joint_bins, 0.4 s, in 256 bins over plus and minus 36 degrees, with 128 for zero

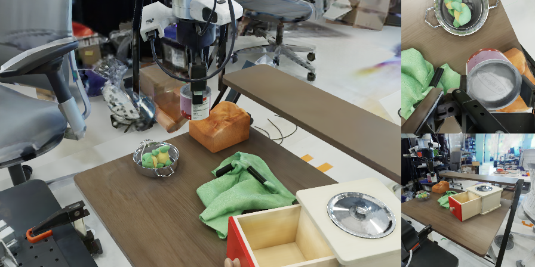R joints 23 34 -5 -98 4 132 44, 643 220 156, 1 3 -100, 47 88 3, 65. Camera 235 -422 546, 46 70 -54, 84 -55 0

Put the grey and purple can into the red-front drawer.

128 128 128 128 129 129 128 129
